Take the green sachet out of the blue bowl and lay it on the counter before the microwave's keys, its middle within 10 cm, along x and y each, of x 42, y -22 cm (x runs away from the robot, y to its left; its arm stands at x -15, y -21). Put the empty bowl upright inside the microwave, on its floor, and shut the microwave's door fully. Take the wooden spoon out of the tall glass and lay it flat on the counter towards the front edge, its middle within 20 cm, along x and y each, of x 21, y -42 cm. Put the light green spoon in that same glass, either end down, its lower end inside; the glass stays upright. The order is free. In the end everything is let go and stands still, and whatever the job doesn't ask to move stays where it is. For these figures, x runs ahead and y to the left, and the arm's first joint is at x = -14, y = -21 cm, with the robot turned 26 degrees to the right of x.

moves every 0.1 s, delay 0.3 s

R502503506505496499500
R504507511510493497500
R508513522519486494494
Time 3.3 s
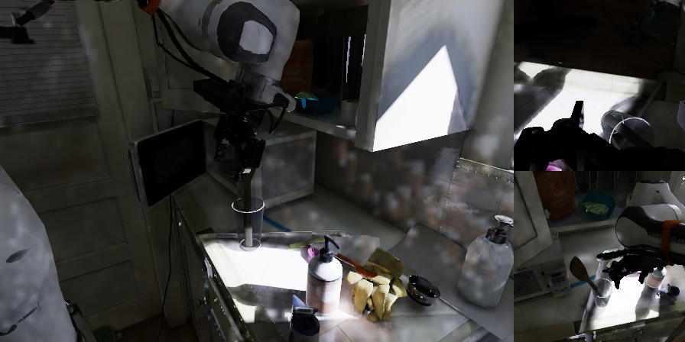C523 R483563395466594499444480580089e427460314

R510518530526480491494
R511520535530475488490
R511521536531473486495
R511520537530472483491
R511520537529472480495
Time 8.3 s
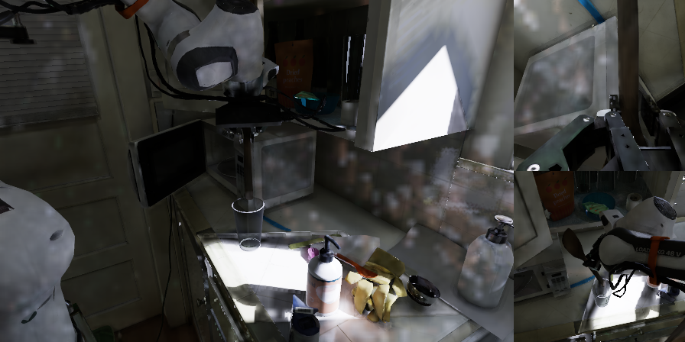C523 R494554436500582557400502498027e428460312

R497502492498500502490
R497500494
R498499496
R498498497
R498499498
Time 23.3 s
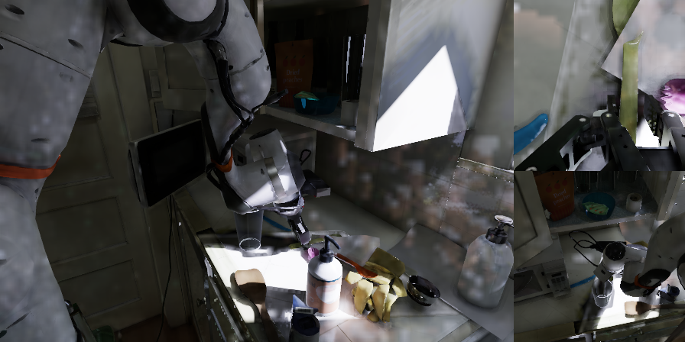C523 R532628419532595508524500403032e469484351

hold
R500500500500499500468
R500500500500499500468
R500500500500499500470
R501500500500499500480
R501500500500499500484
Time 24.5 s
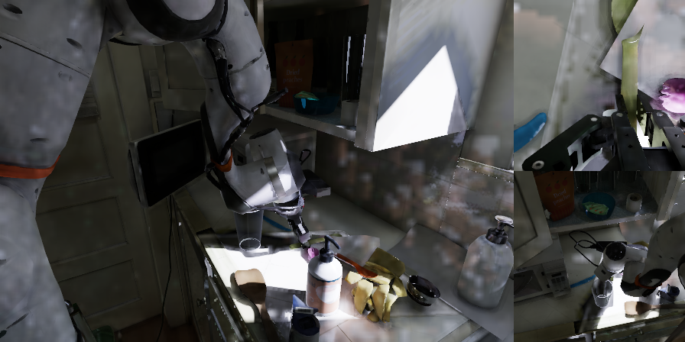C523 R532627419532594508524500403017e468483350

R475462474497514508490
R460475461496522514490
R449482453497529519490
R444478453499532522490
R443471456501534524490
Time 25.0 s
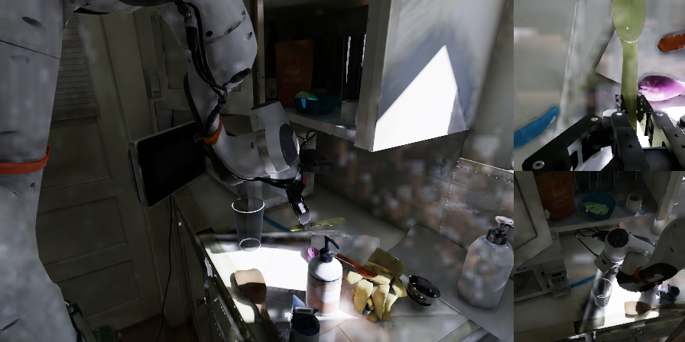C523 R531611416529595506515502401017e461474342

R444457466505534524490
R446447475508534524490
R450433490513531523490
R454424502517529522490
R460419517520526521490
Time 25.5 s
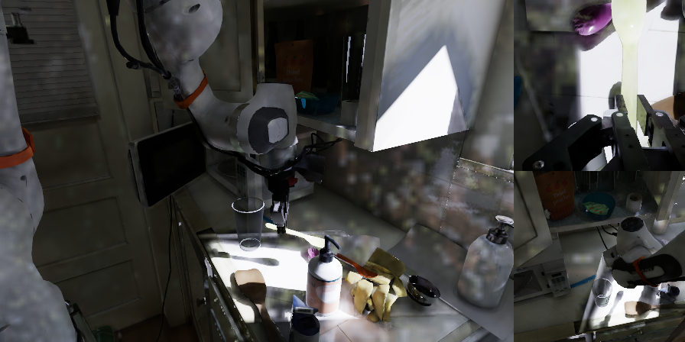C523 R513602401502600500472501404017e448466332

R465417526523525520490
R469426534525524521490
R472435540527524523490
R476455546528523525490
R479472549528522527490
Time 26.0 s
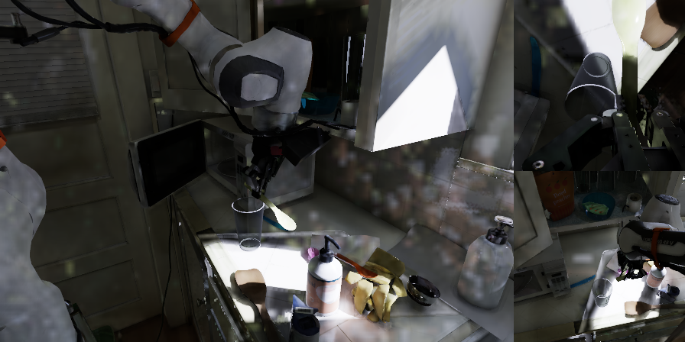C523 R499576403480595525437507423017e429460322

R483490547525518526490
R488503544523514524490
R493508537518509519490
R497510531514506515490
R500505523510503510490
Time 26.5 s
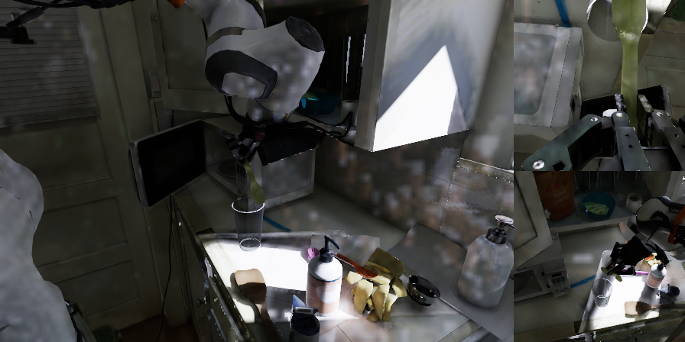C523 R492562417468573561415506448017e424460318

R501500517507501506490
R501495514505499503490
R501492513505499502490
R501492513505499502490
R501492513505499502490
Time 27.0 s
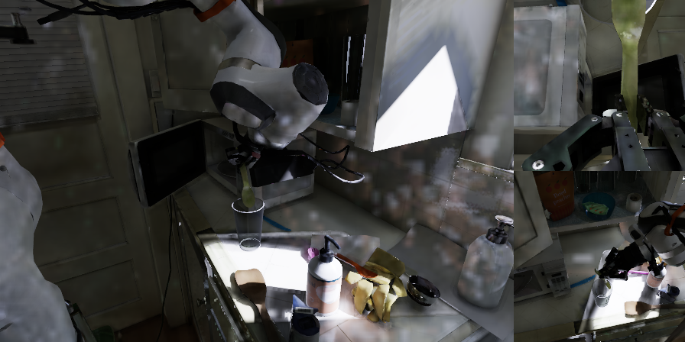C523 R490566423464561571410499455017e431460321

R502495511504499501490
R502498508
R502501505
R501501502
hold
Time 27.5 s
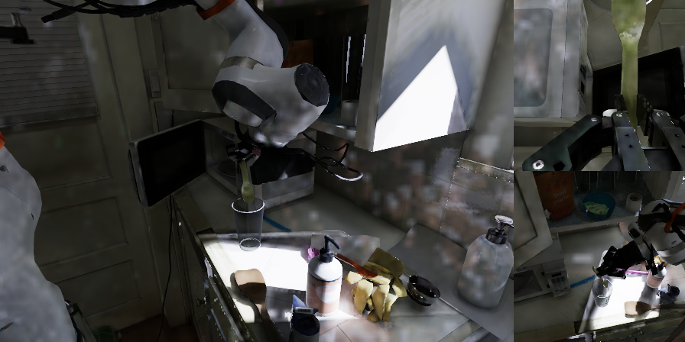C523 R490564425463558573411500455017e432460321

hold
hold
hold
hold
hold
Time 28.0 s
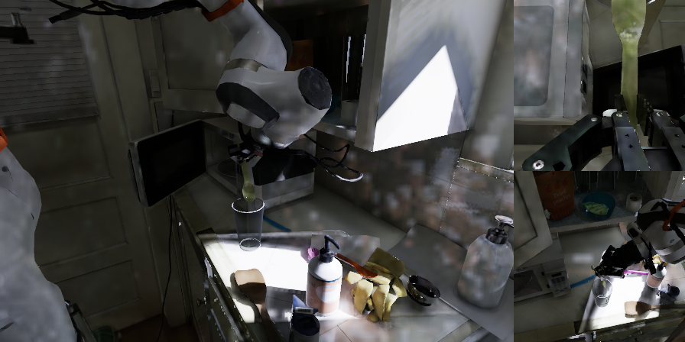C523 R491564426463557573411500455017e433460322

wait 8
R499501499
R499502499
R499502499
R499502499
hold
hold
hold
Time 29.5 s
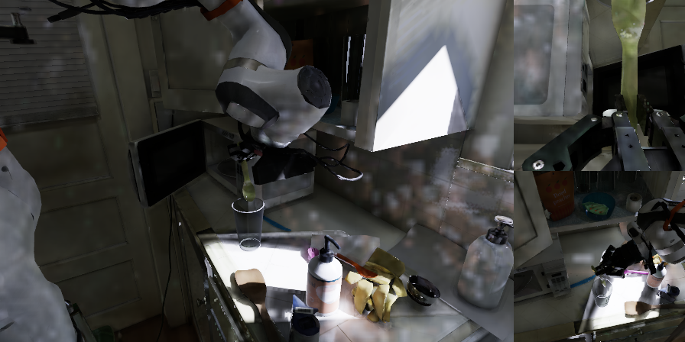C523 R491564426463557573411500455017e433460322

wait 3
R500511499
R500522499
R501537499
R503549501
R505557503
R505561504
R506561505
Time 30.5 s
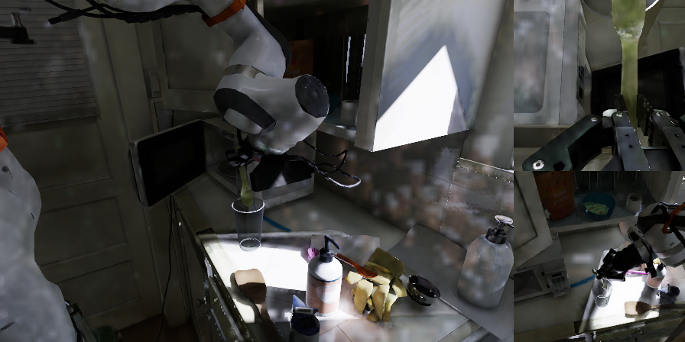C523 R489568425463557573411500455017e435461323

R506560505
R506551506
R507542507
R508528508
R509517508
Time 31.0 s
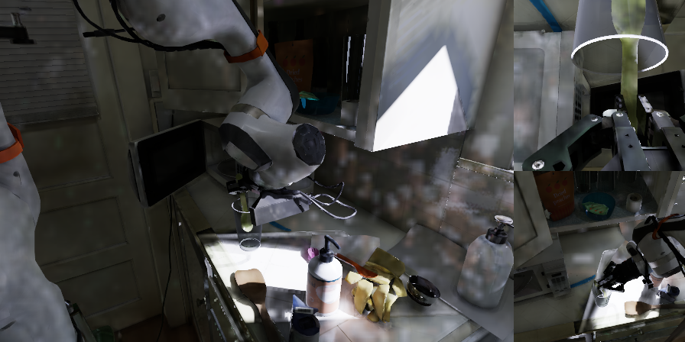C523 R488587424462557573411499455017e445464329

R509510508500500499519
R508507508500500499519
R507506507499500499519
R506507506499500499511
R505507505
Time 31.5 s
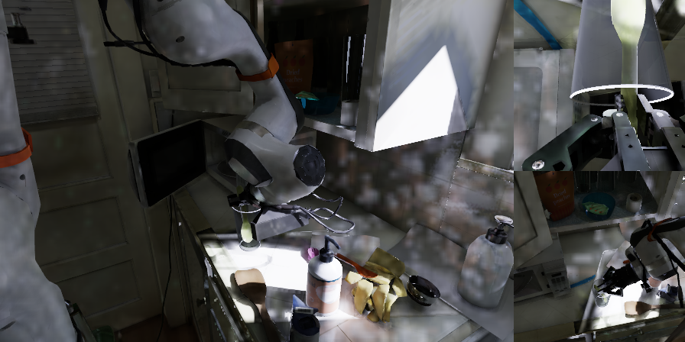C523 R489595424462557573411499455020e451466333

R503506503
R502504502
R501502501
hold
hold
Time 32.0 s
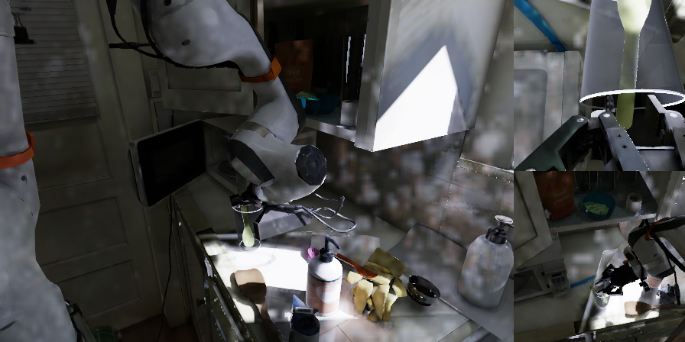C523 R490596426462558573411499455036e453467334

R499498499
R499498498
R499498498
R499498498
R499498498
R499498498
R499498498
R499498498
R499498498
R499499498
R499499498
R499500498
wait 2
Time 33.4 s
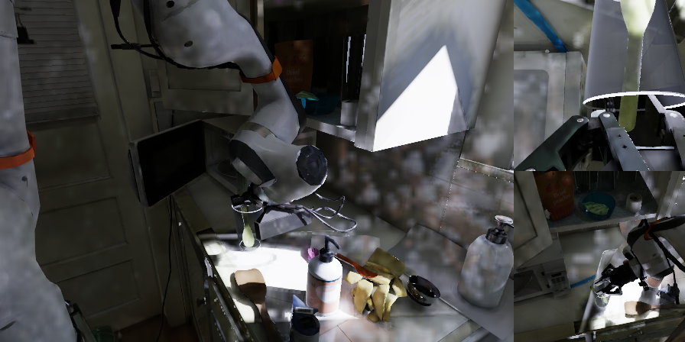C523 R491596426463558572411499455036e453467334

hold
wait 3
R504490492
R508481483
R512470477497502503500
R512461475493505506500
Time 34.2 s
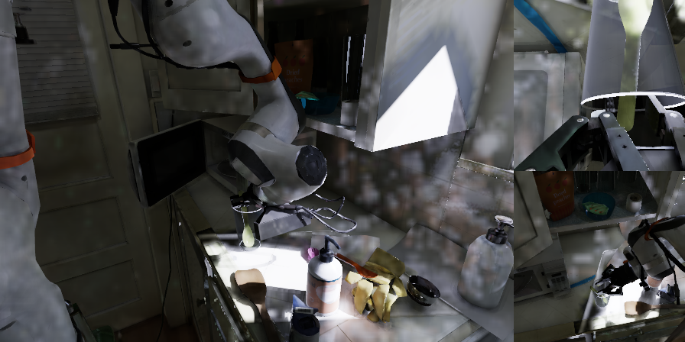C523 R490596426463558572411499455036e452467333

R508461484486510511500
R502465495481513515500
R498469504478516517506
R498472510477518517506
R501471514476520515508
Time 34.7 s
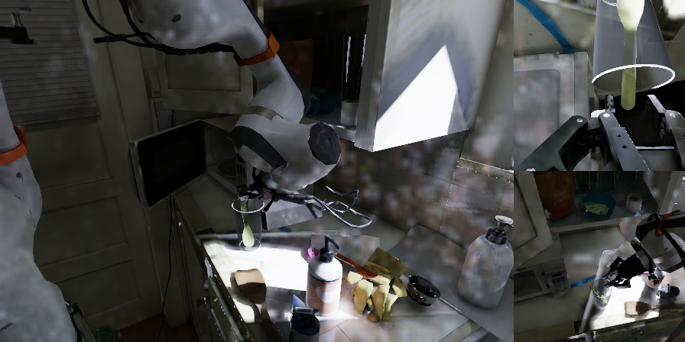C523 R496587419465563569409492460036e447464328

R504470517476521513500
R506466518477523511505
R508464519478524509500
R509461519479525507500
R509459520480526506500
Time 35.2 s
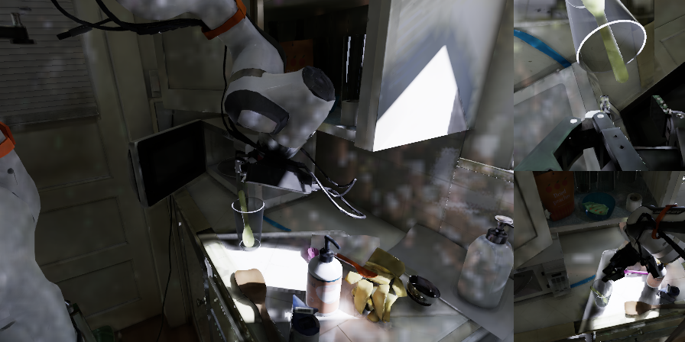C523 R496576421466575557406468487044e438461325

R509456521481526505500
R510454521481527504500
R510452521481527503507
R509450521481528503507
R511450520482529502509
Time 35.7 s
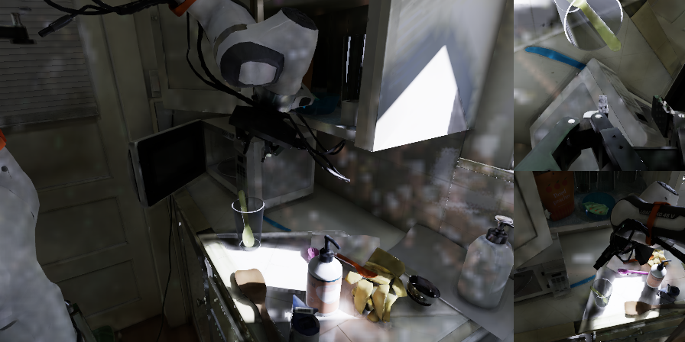C523 R499561427477586545410463524047e432460323

R513450519483531500500
R518453516484534498506
R521456514485536496500
R526461512487538493507
R530466510489539490500
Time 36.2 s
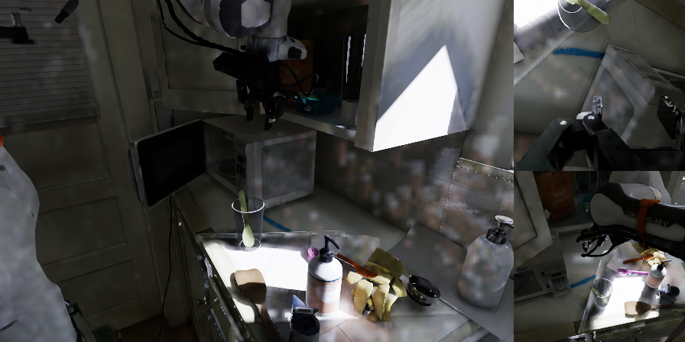C523 R502542433494595531425475561058e429460323

R534473507491540487506
R536477505493540485500
R538483501495540482505
R539486499497540480500
R540491496498539478506
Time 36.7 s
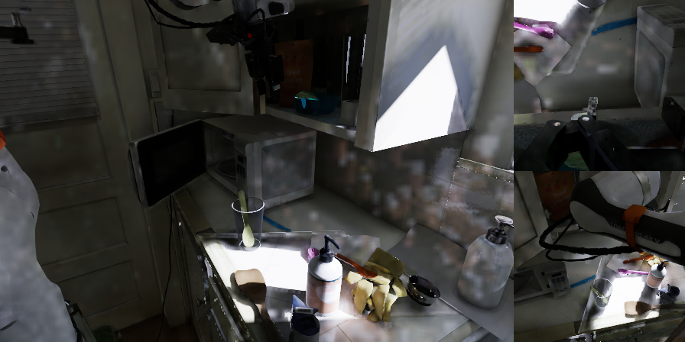C523 R510526435521597515459495591066e429461325

R540494494499539477500
R544499499500533480505
R548503506501528483500
R545506512501519490500
R540508516501512496500
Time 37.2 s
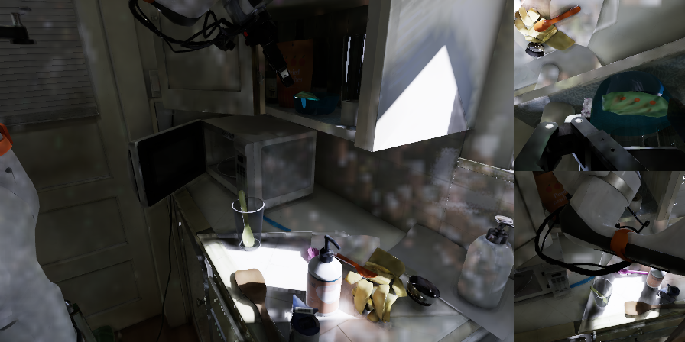C523 R523520432553585495505503600074e433462329

R527508515500508500500
R517506511500505501500
R509504508500504501500
R504504505499504501500
R503504504499504501500
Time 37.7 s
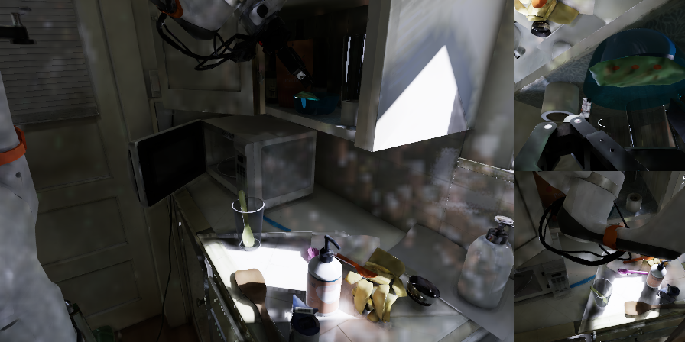C523 R536521434562577486522500597075e441464335

R503505503499503501500
R504505504
R505504503
R504502501
hold
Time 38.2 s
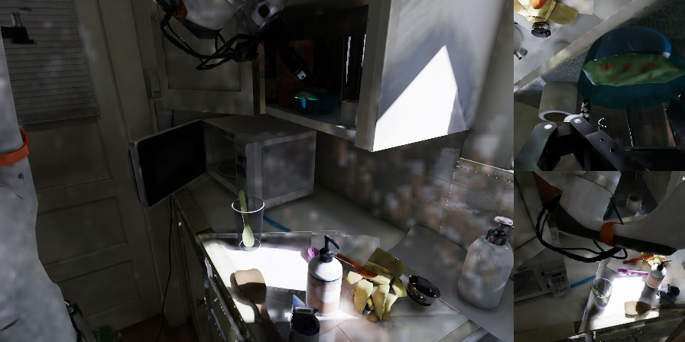C523 R537521436561578484525500597075e444466337

hold
R498498499
R498499498
R498499498
R499499497
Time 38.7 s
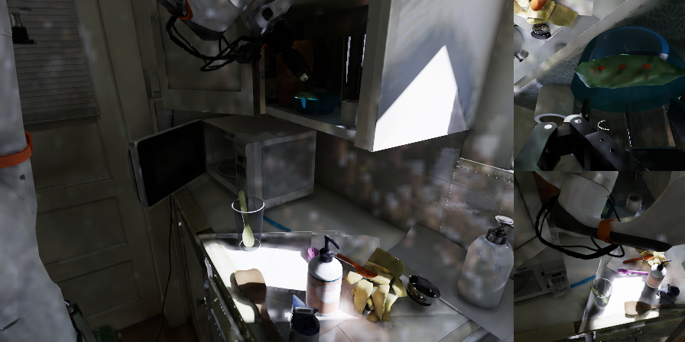C523 R538522437560578484526500597075e446467339

R499499497
R499499497
R499499497
R499499498
R499500498
R499501498
R499502498
R499501499
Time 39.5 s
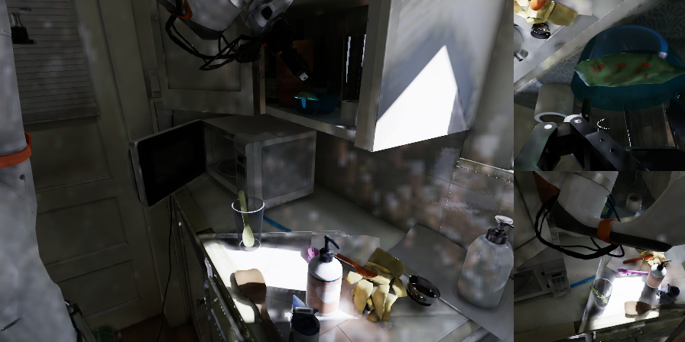C523 R538521437560578484526500597075e445466339

hold
hold
hold
hold
hold
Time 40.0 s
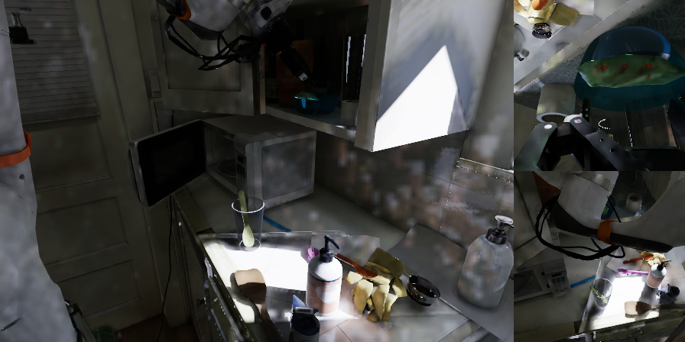C523 R538522436561578483526501597075e445466338

hold
R501507500
R502512500
R504518500
R505521502
R506520502
R506519503
R505513504
R504510504
R504506505
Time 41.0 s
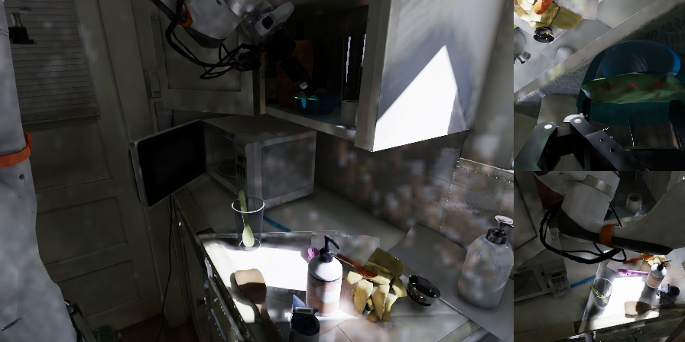C523 R538527435560578483525502597075e445466338

R504504506
R504503505
R503503504
R502502503
R501501502
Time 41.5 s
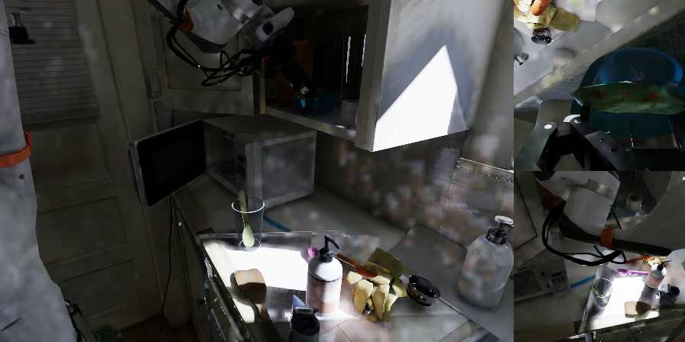C523 R538529435560578483525501597075e445466338

R501500502500500500476
R500499501500500500476
R500499501500500500478
R500499501500500500483
R500488501500500500483
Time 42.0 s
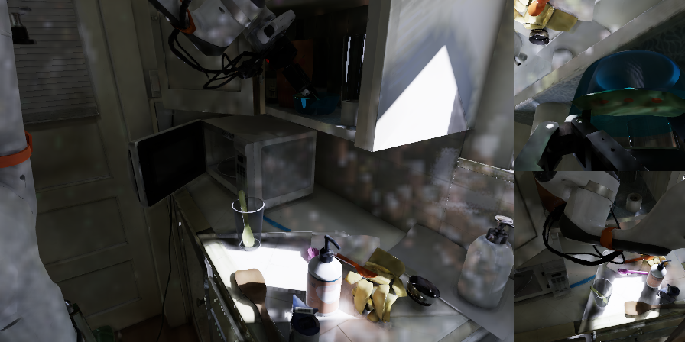C523 R539530436561578484525500597071e446467339

R500477501500500500483
R495466498499500498490
R489460494497499495490
R485463491496499494490
R483468489495499494490
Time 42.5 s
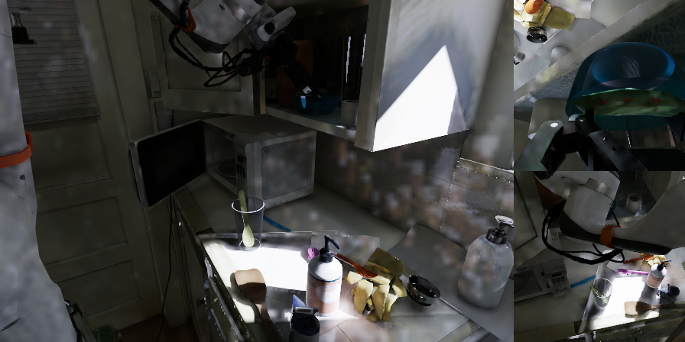C523 R540528436561577485526499597068e446466339

R486479489495500496490
R490488489496500497490
R494494489496500499490
R495497490497500499490
R495498490497500500490
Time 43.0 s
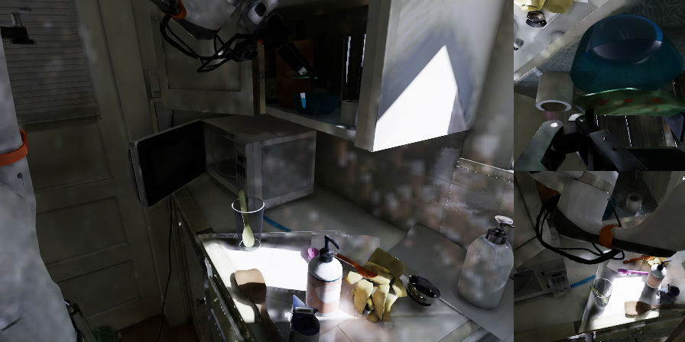C523 R537517437566573485525498597068e443465337

R495498490497500500490
R495497491497500500490
R496497493
R497498495
R499499498
hold
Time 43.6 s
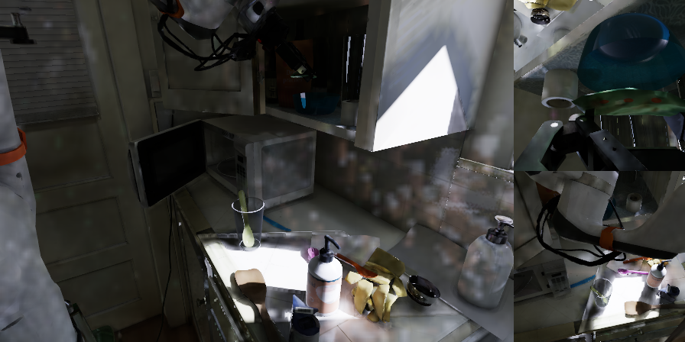C523 R536516435567573483525499597068e442465337

hold
hold
hold
R500501502
R500501502
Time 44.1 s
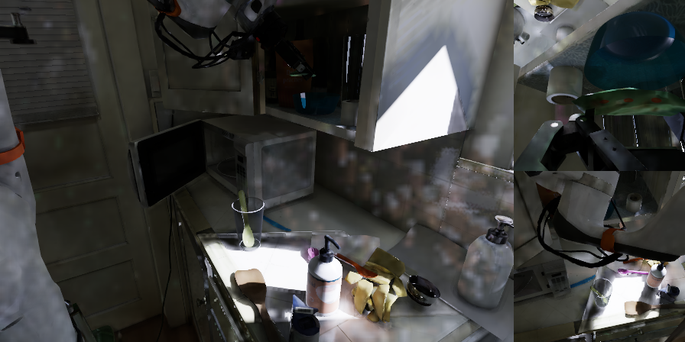C523 R536516434567572482525501597068e441464336

R500501502
R500501502
R500501502
R500501502
R500501502
R500501502
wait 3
R493493498498499503490
R485486494496498506490
R464486491493496510490
R446489489491495512490
R433508493491495510490
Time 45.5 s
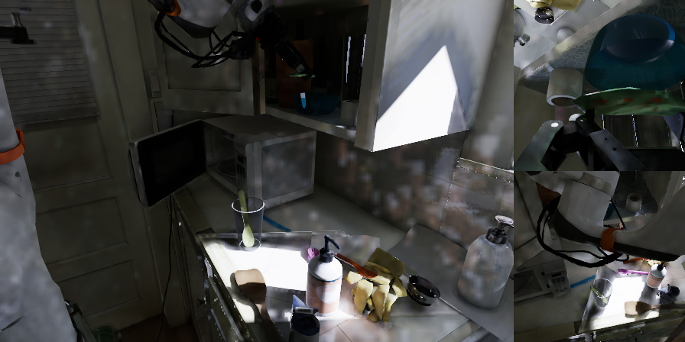C523 R535516434566573482524502597068e440464336

R427526498492495507490
R431547502495496503490
R437560502496498500490
R445568503499500497490
R451571505501500495490
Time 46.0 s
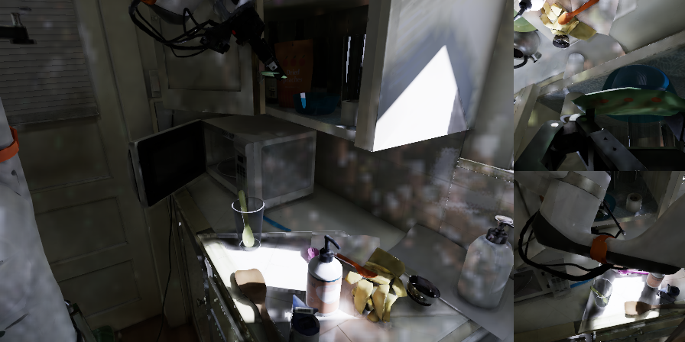C523 R515518435556580480516513598068e436464335

R458574507503499494490
R463575509503498494490
R469579510504497494490
R473581511505496494490
R478584511506495495490
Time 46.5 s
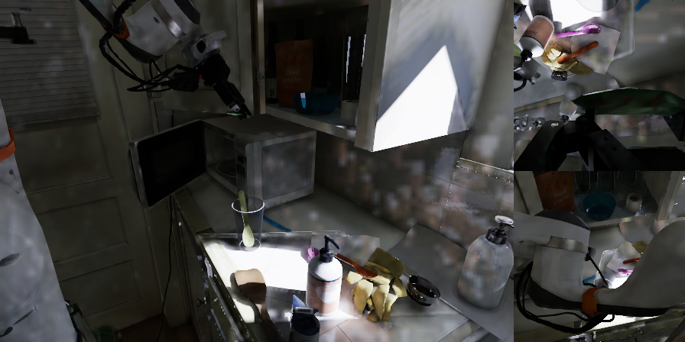C523 R493544438556580480513516598068e434464337

R481586510506494495490
R485587510507494496490
R488588509507493497490
R492587509508493498490
R495586508508492498490
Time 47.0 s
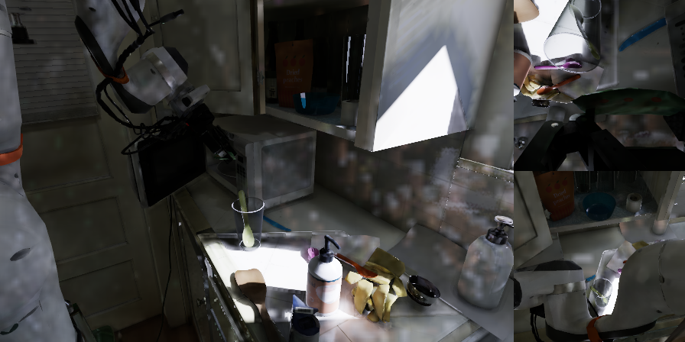C523 R482574442560579486508511599067e438467344

R497575507507493499490
R497564506506495499490
R497551505505497500490
R497541505505498500490
R498532507504498500490
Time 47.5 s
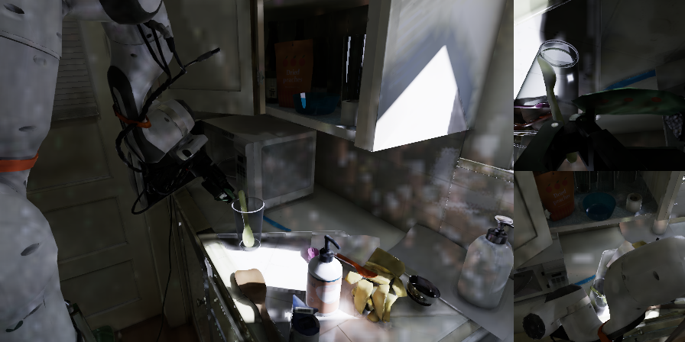C523 R480605444563578497499505600067e447476356

R498527507504498500490
R498518507504499500490
R498510506504499500490
R498504506504499500490
R498501506504499500490
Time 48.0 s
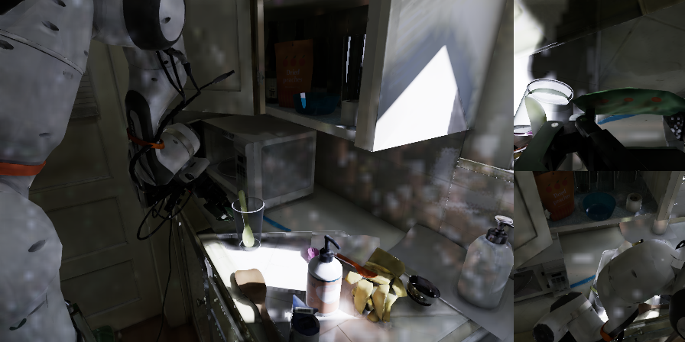C523 R480620444563578499497504600067e451482363

R498500505503499500490
R498501504503499500490
R498501503503499500514
R498501501502499500512
R499501499501500500512
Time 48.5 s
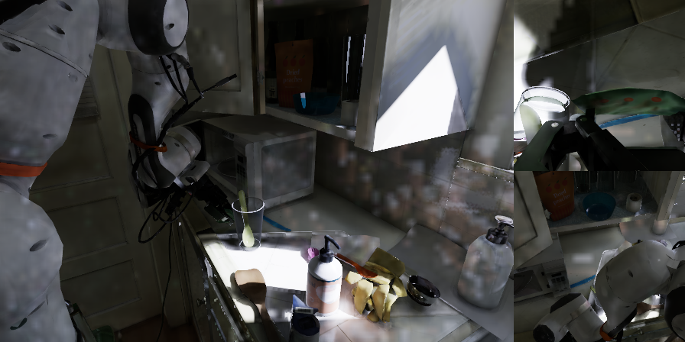C523 R480621445562578500497502600067e451484364

R499501497500500500505
R499501497
R499500498
hold
hold
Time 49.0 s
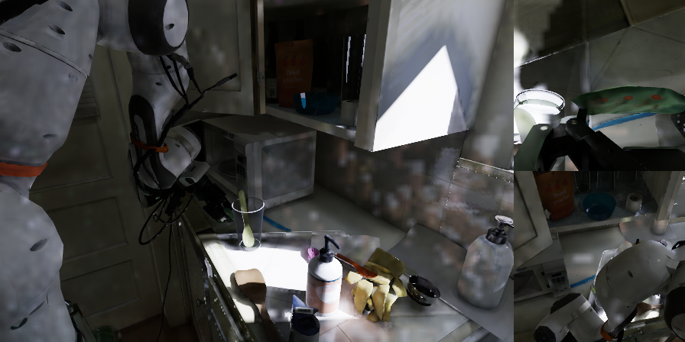C523 R479622446563578502497500600079e451484364

hold
R494487499
R488475499
R488454500499497498500
R489435499498495496500
R500417498496490492493
R511407496494487489493
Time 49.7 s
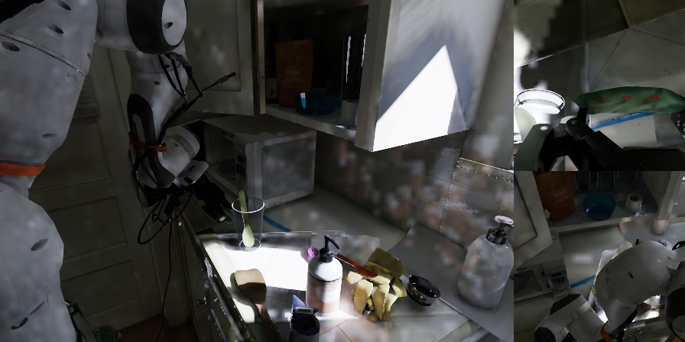C523 R478620447563578503496499600079e450482363

R518403492493486487489
R520403490492486487500
R519404487492487487492
R517406486492487487500
R515407486493488488493
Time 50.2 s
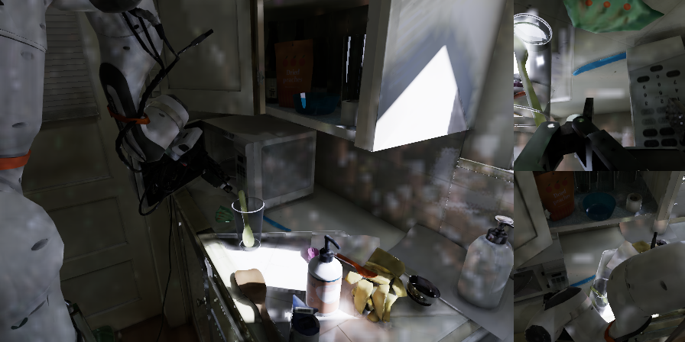C523 R480592451569572512482501598069e441471351

R513408486493489489500
R516410486494489490491
R520412486494489490495
R534420484493489491491
R545427483493489492495
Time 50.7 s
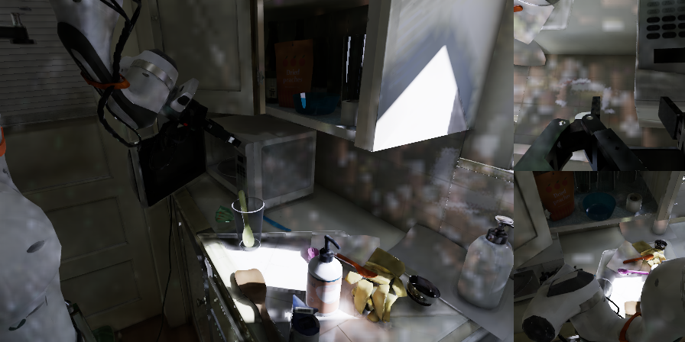C523 R486558452577560520468510594059e429463333

R559441482492489494490
R569452483492489496494
R570468485492490497492
R569478489493492498500
R554487495494494499500
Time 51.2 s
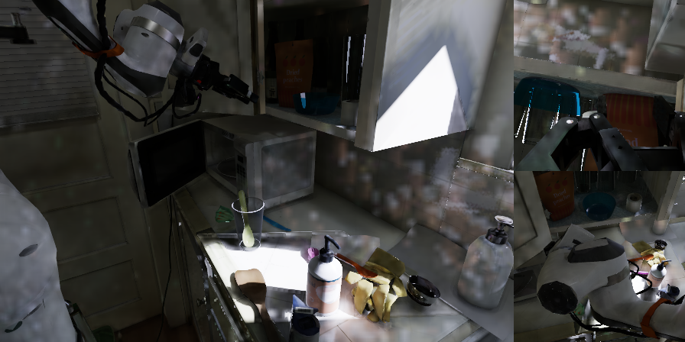C523 R501529448580552529457518588047e422460320

R541493500495495499500
R524497506495496499500
R513499508496497499500
R507499508497498499500
R505499507497498499500
